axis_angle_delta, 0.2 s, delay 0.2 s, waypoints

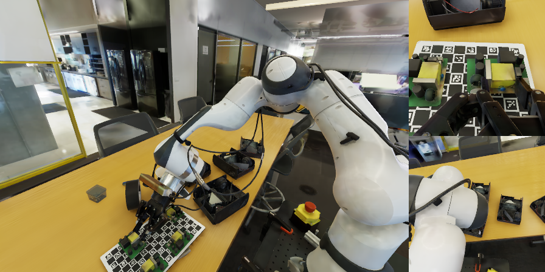R 516 321 52, -9 80 -59, 100 6 -7, 35. Camera 117 462 603, 59 -68 -42, -74 -67 4

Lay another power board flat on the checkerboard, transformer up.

position: 0.5 1.1 -2.2; rotation: 0.61 0.59 -0.54 1.7; gripper: 0.0
